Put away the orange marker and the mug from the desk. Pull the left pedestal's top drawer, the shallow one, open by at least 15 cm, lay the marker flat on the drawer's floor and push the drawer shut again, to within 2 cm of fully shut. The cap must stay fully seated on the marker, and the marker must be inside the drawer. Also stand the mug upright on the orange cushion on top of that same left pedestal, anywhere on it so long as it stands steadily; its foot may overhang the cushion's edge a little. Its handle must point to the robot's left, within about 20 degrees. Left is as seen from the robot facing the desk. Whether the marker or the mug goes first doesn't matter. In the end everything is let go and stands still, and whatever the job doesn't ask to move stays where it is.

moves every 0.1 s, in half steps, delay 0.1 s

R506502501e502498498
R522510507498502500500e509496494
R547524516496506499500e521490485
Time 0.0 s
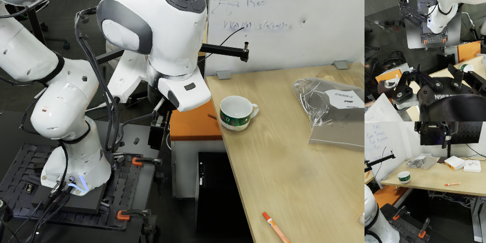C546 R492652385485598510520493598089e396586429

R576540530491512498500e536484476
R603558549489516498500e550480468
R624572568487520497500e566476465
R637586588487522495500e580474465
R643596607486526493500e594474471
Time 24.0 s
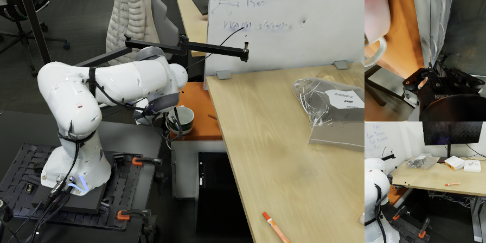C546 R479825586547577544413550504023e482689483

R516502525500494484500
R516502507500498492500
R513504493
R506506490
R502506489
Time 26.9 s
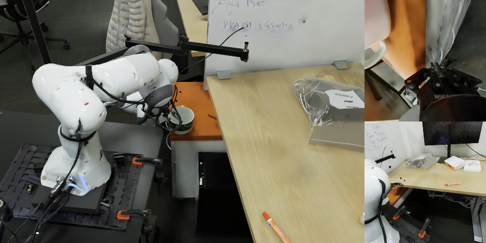C546 R485830583553573544420560498012e476690488

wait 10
R438508500504498516500e498500500
R305512497511492547500e493498506
R172506484516488580500e490494510
R199506482514488573500e490496510
R280504478508490552500e492500508
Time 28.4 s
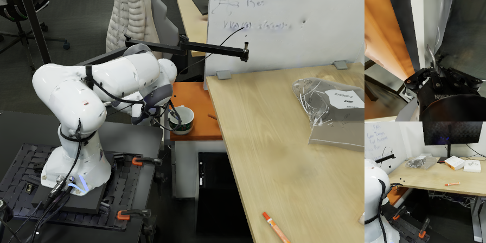C546 R458831583534580550408540499013e475690489

R329498471503494542500e493500506
R403496477502496528500e502498500
R440496481501498522500
R467498483499498515500
R478500486498500511500
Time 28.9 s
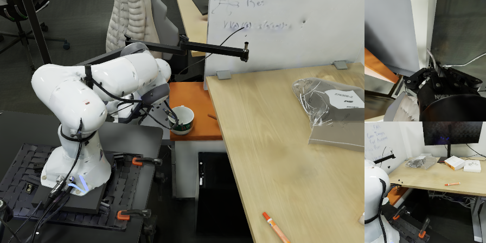C546 R439830581522582553404527497013e473690490

R480500486498498511500
R480500486498498511500
R484500485498498509500
R487500487497500507500
R487500487499500506500
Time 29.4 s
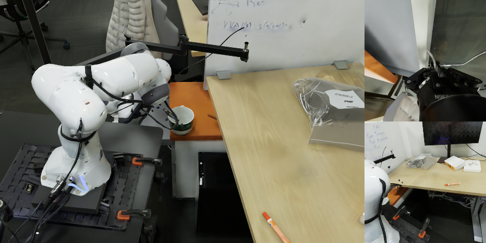C546 R438830581520583553403525497013e474690490

R489500488
R489500488
R493500489
R496502491
R499502494
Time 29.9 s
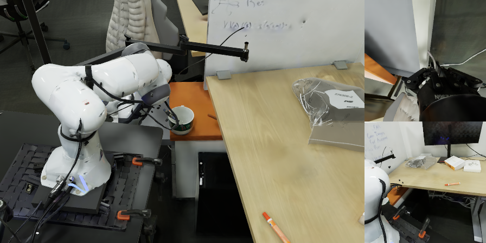C546 R436830580518583552403523497013e474690490

hold
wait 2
R502492498498500502500e507494496
R505466497501504512500e533482482
R509424494503508524500e567464460
R515372493510512535500e603442430
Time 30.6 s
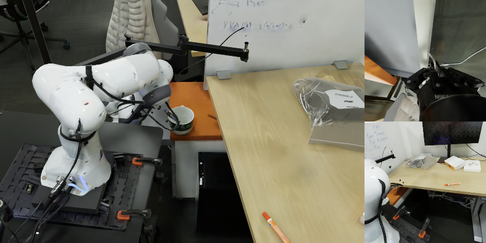C546 R435828578514584552402517498013e479688486

R527322492516512542500e627422402
R541282489522512542500e636406375
R553266480525510537500e628398360
R553274470525508529500e608398359
R547306463521506520500e581408375
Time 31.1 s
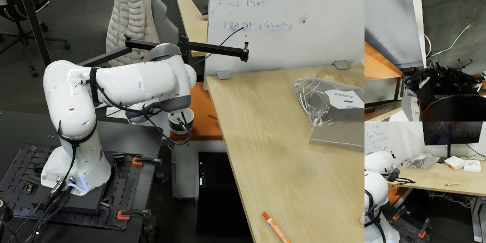C546 R437794576492579561401486505013e498678468

R536360469514504509500e550428411
R528418486508504500500e525450455
R523460503505502495500
R522482518504502491500
R528490526504502491500
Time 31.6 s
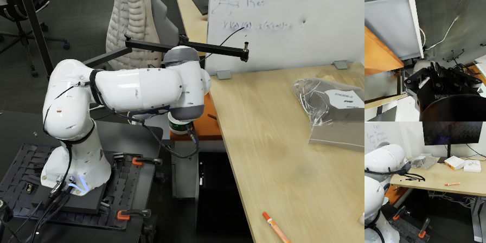C546 R438777568486575565403477505013e506670453

R533492529504504491500
R535492529504504489500
R535494527502504491500
R528498522502504491500
R516502515501502494500
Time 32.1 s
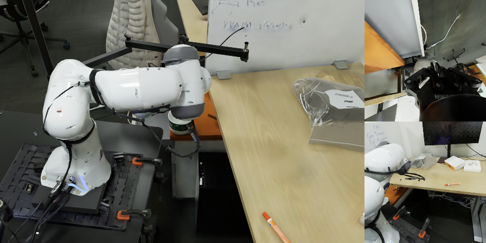C546 R441776571488574566402480505013e506669454

R504506507
R497506503
R498506498
R499504496
R501504496
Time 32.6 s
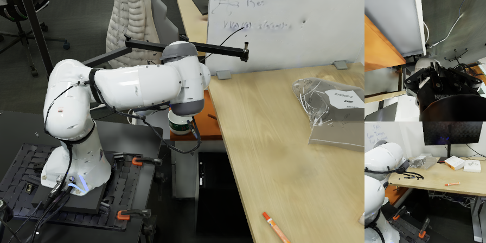C546 R441776573490574567402482506013e506668455

R501504496
R501504494
R501504494
R501502496
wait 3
R521498475494502499533
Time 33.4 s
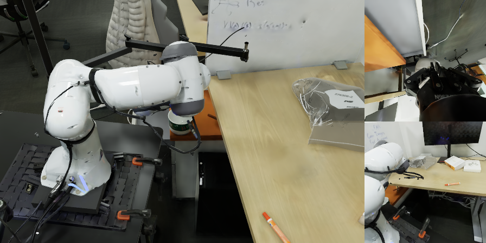C546 R442776572490574566402482506013e506667455

R541496454488504494533
R548496442484506493529
R557490426479506490520
R561488417477506489511e512420460
R556486420478504486500e508424463
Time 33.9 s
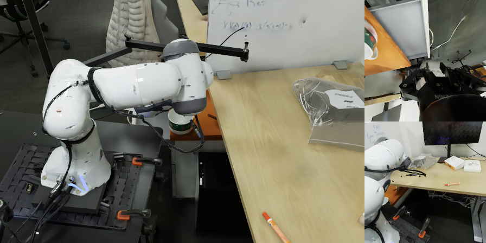C546 R450777565495579562402484512046e507662451

R554486414477504487500
R555486410474504485500
R551488417475502487500
R553482416474502485500
R556480414472502484500
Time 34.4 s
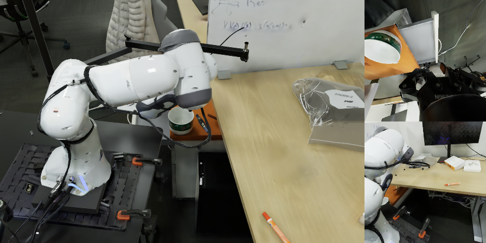C546 R461776552502586552402491519046e508649446

R553480418474500485500
R557478415472500486500
R558476413472500486500
R553476418475500487500
R555474416473498488500
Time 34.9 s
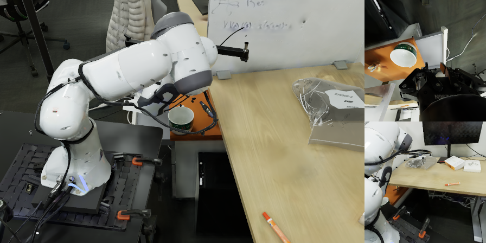C546 R472774540510592539403500523046e505636444

R556472414473498490500
R553474418474496492500
R554470420476496493500
R554468420476496495500
R549468425477494497500
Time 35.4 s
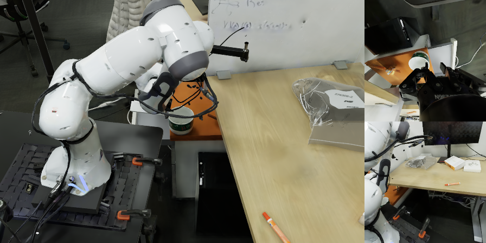C546 R483771526517596524404510525046e500623442

R551464425477494499500
R553462425477492499500
R548464430479492499500
R548462430482492500500
R547462428482492502500
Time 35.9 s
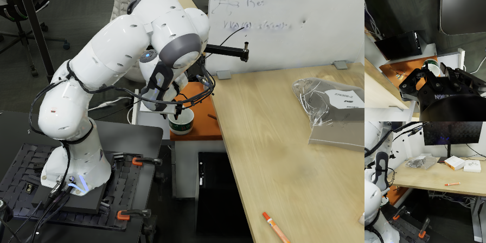C546 R495767514520597511404517524046e494613440

R543464435484492502500
R544462433484490504500
R546462430484488504500
R539464436485488505500
R540462434487488505500
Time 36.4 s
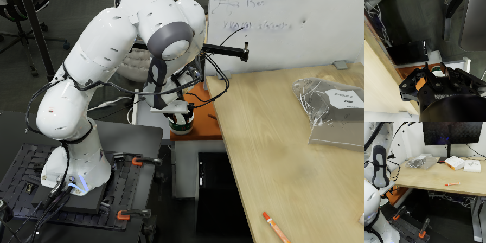C546 R506762501521598500404520520046e488605436

R540460434487488505500
R542460431487486507500
R541458429487486507500
R541458427490484508500
R541458427490484508500
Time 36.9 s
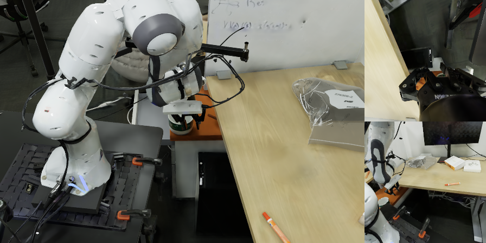C546 R516756488519598491403520514046e483600431

R525466449494486508500
R524466450495486507500
R525466447495484507500
R532462440495484507500
R524468452497486507500
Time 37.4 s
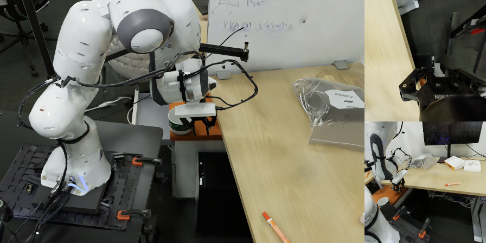C546 R525751476517598486402518508046e478595426

R525470449497486507500
R527470447498484509500
R535468439498482509500
R528474453499484506500
R530476450499484506500
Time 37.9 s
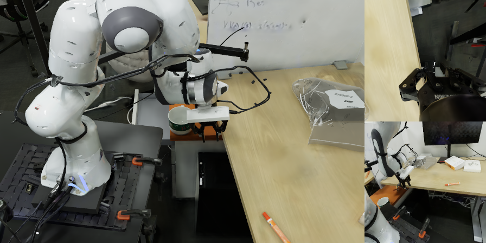C546 R532746463515597484401516502046e473592422

R533476447502484508500
R540474440502482510500
R535478455502484508500
R540480452504484507500
R542482452504482507500
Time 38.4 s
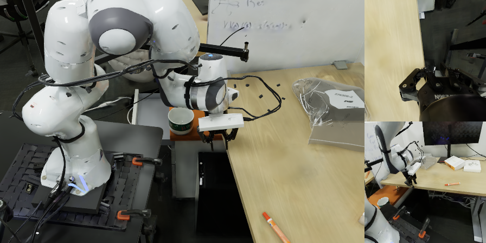C546 R538743451513598483401512496046e470591418

R548480442504482507500
R541484454503484505500
R542486450504484507500
R544488449504482509500
R548488440505480511500
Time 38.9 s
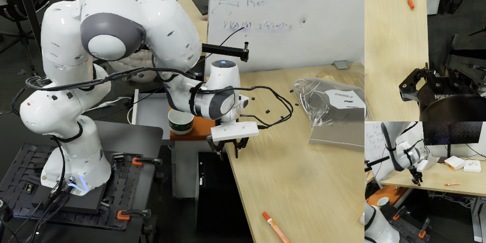C546 R545740439511598483401510489046e469591413

R541494456506484509500
R541498454508484510500
R542500452508482510500
R548500442509482512500
R541500456508484510500
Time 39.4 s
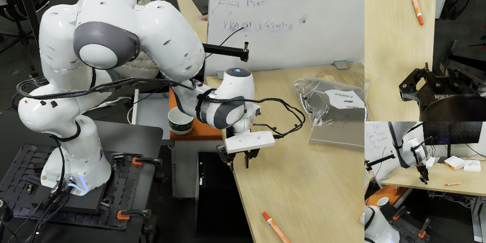C546 R552738425509598484402506482046e468592407

R543502455510484510500
R544502451512482510500
R548500442513480511500
R541500456512484510500
R543502453514484509500
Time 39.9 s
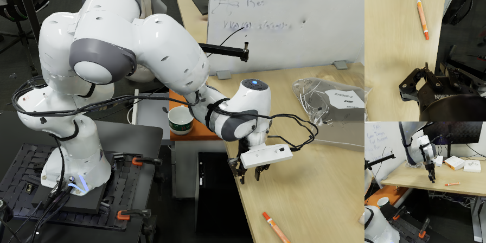C546 R559737412507599486403503475046e469595400

R544502451514482509500
R548500440514480509500
R541500456514484507500
R543500453516484509500
R544500449516482509500
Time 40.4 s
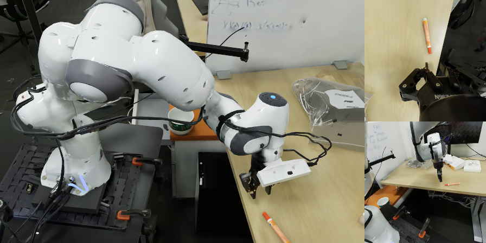C546 R564736399504599488405500468046e469600392

R546498442518480508500
R543500453518482506500
R538502461517484504500
R532502470517486504500
R530502477515486505500
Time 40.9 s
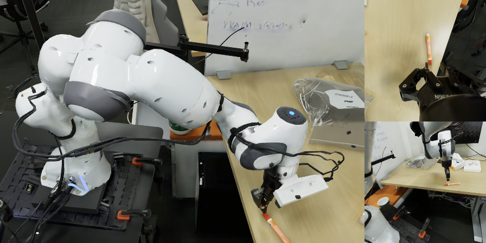C546 R570735387502600492408499461046e470604385

R526500480515486505500
R524500486515488505500
R521500491515490503500
R519502494515490503500
R518502496515490503500
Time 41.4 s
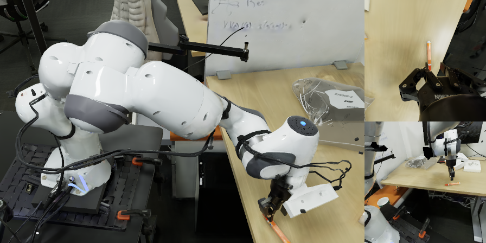C546 R572734382501600494409498458046e470608382

R516502496515490503500
R516502496515490503500
R515502501513492501500
R512502506513492501500
R510502510513494501500
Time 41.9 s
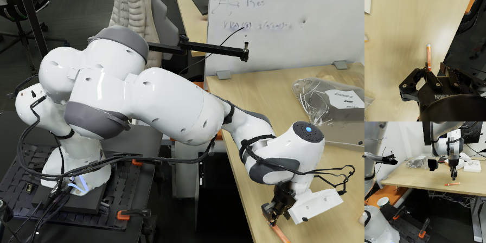C546 R573734379501600495410498456046e470609380

R509502512511494502500
R509502512511494502500
R507502513511494502500
R507502511511494502500
R506502507508496500500
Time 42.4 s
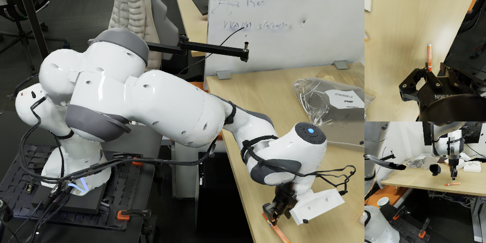C546 R574734380500600498411499455046e470610379

R503502503
hold
hold
hold
hold
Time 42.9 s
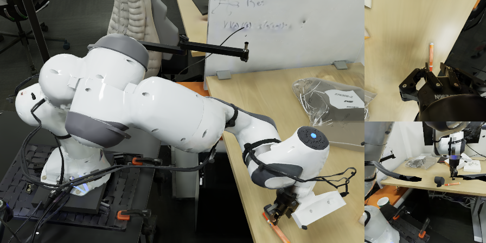C546 R575735381500600501411501454046e470612377

hold
hold
R498498498
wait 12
R503536495e515520493
R512604489500496500500e540562479
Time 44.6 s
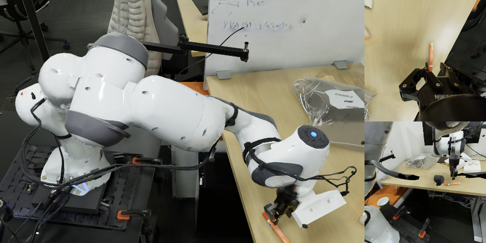C546 R574735380500600500411500454046e471613377

R514638489e554584474
R523622495e547582473
R531586501503498495500
R535544500501500494500
R536520496500500492500
